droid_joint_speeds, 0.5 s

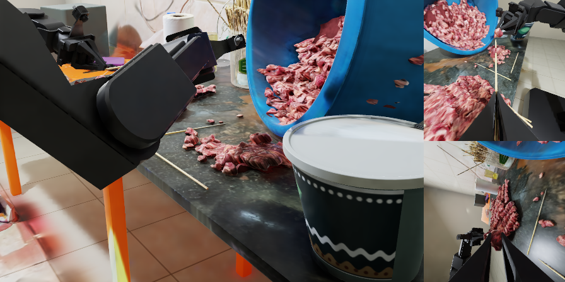R joints -43 13 47 -74 -105 -14 33, 557 57 177, 41 87 -29, 13 -37 -92, 17. L joints 27 -46 -22 65 37 -69 -6, 466 285 136, 39 -85 -35, -91 -42 0, 3. Camera 69 -748 389, 52 76 -38, 82 -57 0

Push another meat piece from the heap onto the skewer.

[0.06, -0.14, -0.06, 0.19, -0.11, 0.26, 0.07, 0.98, 0.00, 0.00, 0.00, 0.00, 0.00, 0.00, 0.00, 1.00]
